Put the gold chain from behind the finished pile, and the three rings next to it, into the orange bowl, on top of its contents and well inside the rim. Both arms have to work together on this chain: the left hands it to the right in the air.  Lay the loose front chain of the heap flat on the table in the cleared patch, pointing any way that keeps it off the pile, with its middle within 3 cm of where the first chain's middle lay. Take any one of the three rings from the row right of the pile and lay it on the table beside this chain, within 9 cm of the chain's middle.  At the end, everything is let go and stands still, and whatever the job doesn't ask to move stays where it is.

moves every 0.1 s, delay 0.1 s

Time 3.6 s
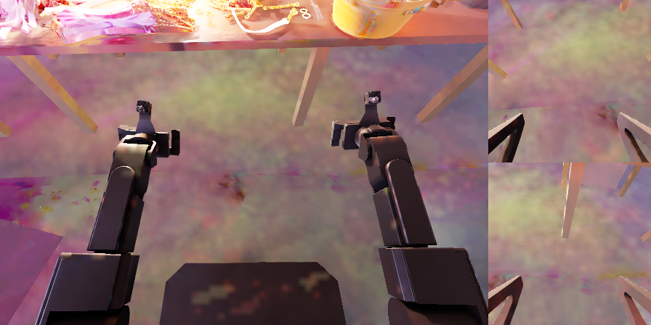C559 R575618351507552585599486500099e584604234 L437624347490557582599514502099e429604231

R502469502e491439497 L498470501e509439498
R502471501e491442497 L498474500e509442498
R502467501e491438497 L498469501e509438498
R502471501e491441497 L498472500e509441498
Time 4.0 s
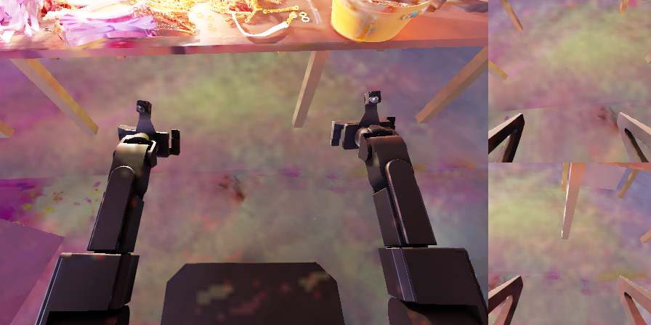C560 R576613349509552585599486499099e583600232 L437619347492556582599514500099e429600231

R502467502e491437497 L498468501e509437498
R502470502e491440497 L498471501e509440498
R502472502e491443497 L498474501e509443498
R502468502e491439497 L498470501e509439498
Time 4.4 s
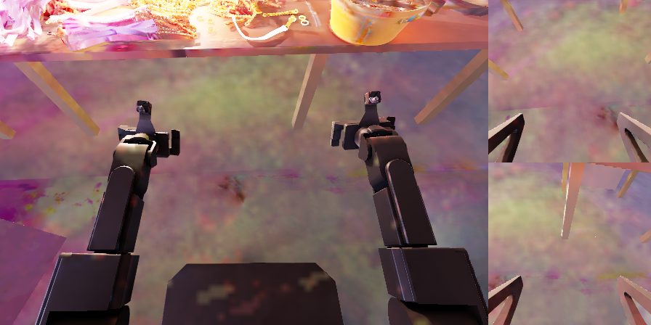C559 R572618348509552585599486498099e578604231 L434624347492557582599514500099e424605231

R502471501e491442497 L499474500e509442498
R502468502e491438497 L499469501e509438498
R502471502e491441497 L498472500e509441498
R502467502e491437497 L498468501e509437498
